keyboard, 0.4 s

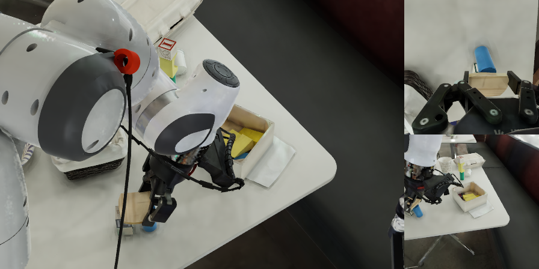R -103 1097 706, -40 90 -15, 18 -9 -98, 67. Camera 1163, 0 78 63, 100 0 0

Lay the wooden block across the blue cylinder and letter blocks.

> f2 x40
